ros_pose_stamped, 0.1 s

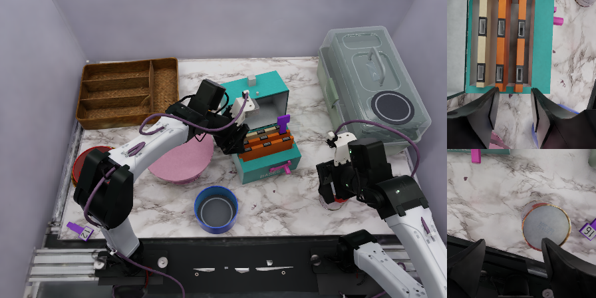R 168 -250 165, 57 19 -80, 33 -94 1, 67. L 306 -8 156, 12 -75 -64, -93 -32 20, 37. Camera -156 38 956, 48 0 -88, -1 -100 -1
right_pose: {position: {x: 0.1680, y: -0.2500, z: 0.1645}, orientation: {x: -0.935, y: -0.162, z: -0.311, w: 0.048}}
right_gripper: {position: 0.0670}
left_pose: {position: {x: 0.3058, y: -0.0078, z: 0.1559}, orientation: {x: 0.761, y: -0.493, z: 0.283, w: 0.312}}
left_gripper: {position: 0.0374}

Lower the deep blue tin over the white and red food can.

right_pose: {position: {x: 0.1641, y: -0.1931, z: 0.1666}, orientation: {x: -0.894, y: -0.338, z: -0.280, w: 0.091}}
right_gripper: {position: 0.0589}
left_pose: {position: {x: 0.2882, y: 0.0371, z: 0.2107}, orientation: {x: 0.721, y: -0.505, z: 0.322, w: 0.349}}
left_gripper: {position: 0.0420}
